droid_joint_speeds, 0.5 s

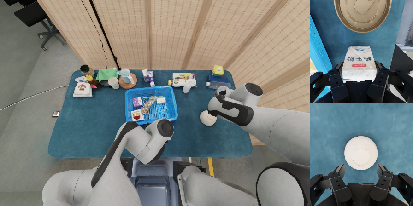R joints -12 -3 -7 -153 -1 148 -52, 393 -388 125, -1 0 -100, -20 -98 0, 66. L joints 6 -29 -62 -165 -21 134 8, 219 55 122, 0 29 -96, -100 -7 -2, 60. Camera 134 -1 871, 38 2 -92, 6 -100 1

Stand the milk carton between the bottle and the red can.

[0.00, 0.00, 0.00, 0.00, 0.00, 0.00, 0.00, 0.22, 0.00, 0.00, 0.00, 0.00, 0.00, 0.01, -0.01, 0.77]
